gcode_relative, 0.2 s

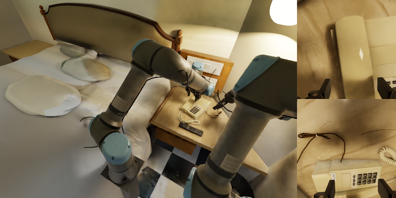R 641 -94 327, 14 40 -90, -94 34 1, 67. L 723 88 261, 13 -7 -99, -46 -89 0, 72. Camera -206 -9 1044, 65 35 -68, 47 -88 0

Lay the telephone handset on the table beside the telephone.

T1 G91 G1 X-2.4 Y-4.0 Z7.8 A-0.9 B0.1 C0.0 S67.3
T2 G91 G1 X-1.3 Y-4.0 Z-5.0 A0.1 B0.0 C4.2 S72.2
